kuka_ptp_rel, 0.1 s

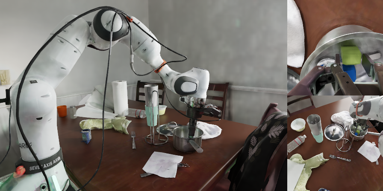R joints -7 37 -15 -101 19 130 -150, 598 -212 47, -6 9 -99, -88 -47 1, 43. Camera -122 -620 443, 69 70 -21, 71 -71 -4

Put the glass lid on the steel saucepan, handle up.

PTP_REL {A1 0.24, A2 -1.81, A3 -0.41, A4 -0.07, A5 -0.71, A6 -1.71, A7 0.48}
GRIP(42.6)
